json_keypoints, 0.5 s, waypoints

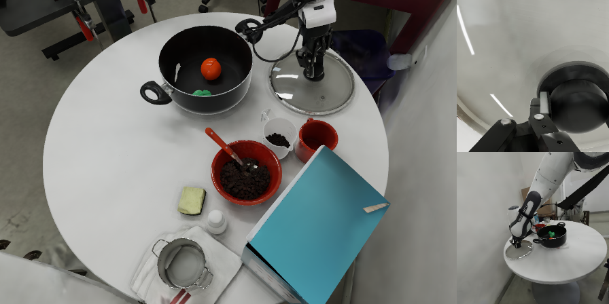R 752 309 51, 31 5 -95, -17 99 0, 45. Camera 1065 -239 674, -36 28 -89, 61 79 0
{"arm": {"points": [714.9, 303.3, 165.2, 757.8, 277.4, 51.3, 746.7, 341.6, 51.2]}}

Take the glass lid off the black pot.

{"arm": {"points": [714.3, 302.0, 164.2, 757.5, 267.6, 50.0, 742.8, 348.8, 49.8]}}
